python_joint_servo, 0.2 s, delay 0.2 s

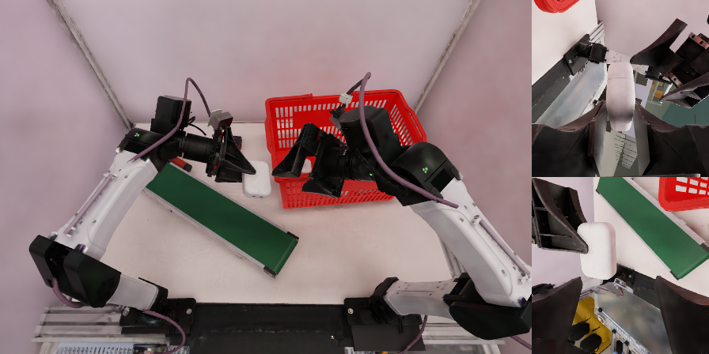R joints 41 72 97 -61 -9 56, 200 -56 371, 49 64 -59, 5 -70 -71, 87. L joints -21 84 87 -45 62 -53, 236 42 350, 2 -94 -35, 1 -35 94, 28. Camera -140 -8 872, 56 2 -83, 0 -100 -2
right.servo_j([0.722, 1.263, 1.689, -1.066, -0.156, 0.972])
right.gripper.move(0.087)
left.servo_j([-0.374, 1.462, 1.517, -0.780, 1.076, -0.917])
left.gripper.move(0.028)

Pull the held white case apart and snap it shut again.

right.servo_j([0.484, 1.196, 1.364, -0.646, -0.782, 0.991])
right.gripper.move(0.086)
left.servo_j([-0.382, 1.383, 1.282, -0.314, 1.166, -1.183])
left.gripper.move(0.000)
